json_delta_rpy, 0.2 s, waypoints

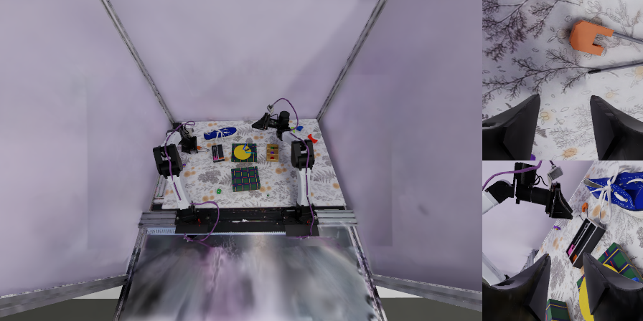R 545 -58 185, 28 96 1, 53 -15 -83, 34. L 449 368 31, 32 -17 -93, -3 -98 17, 49. Camera -169 10 958, 50 2 -86, 0 -100 -2

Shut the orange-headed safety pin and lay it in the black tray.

{"right": {"position": {"x": -0.1, "y": 0.1, "z": 0.9}, "rotation": {"roll": 0.0, "pitch": -0.2, "yaw": 0.4}}, "left": {"position": {"x": 28.2, "y": -0.6, "z": 21.8}, "rotation": {"roll": 2.9, "pitch": -1.3, "yaw": 23.7}, "grip": 0.59}}
